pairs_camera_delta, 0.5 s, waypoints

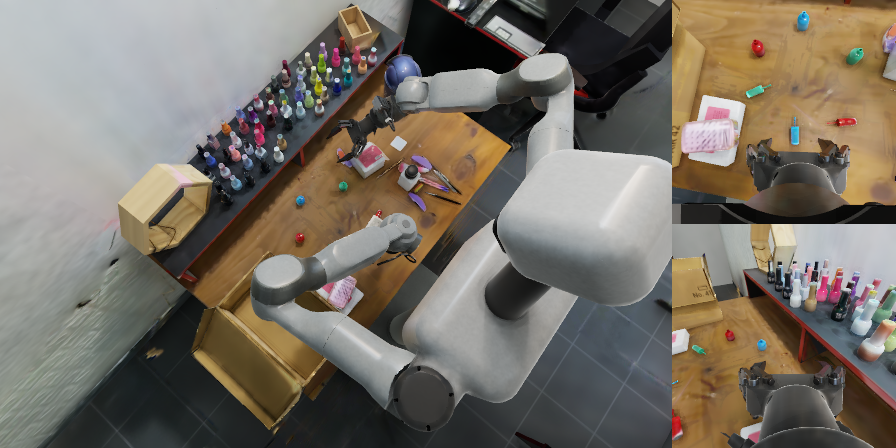R -10 -238 1328, -75 44 49, -37 -90 24, 89. L 113 73 1309, -18 18 97, 52 -82 25, 89. Camera 1330, 0 -29 -96

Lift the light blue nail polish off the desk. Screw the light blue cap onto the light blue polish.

R: position x=-86 y=+131 z=+41 rotation rx=-3.2 ry=-5.2 rz=-7.7 | L: position x=+0 y=+0 z=+0 rotation rx=+0.1 ry=+0.0 rz=+0.0
